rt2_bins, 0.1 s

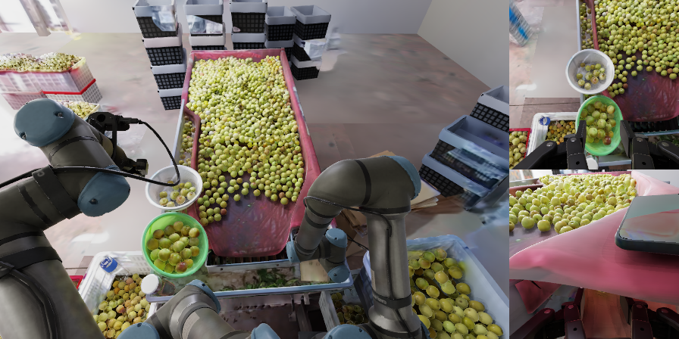R 533 -272 28, 89 23 -40, 26 -96 2, 47. L 372 308 577, 48 -1 -88, 0 -100 1, 45. Camera -81 -9 1083, 68 -2 -73, 0 -100 2

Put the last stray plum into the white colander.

0 129 128 128 128 127 128 118 128 128 128 128 128 128 125
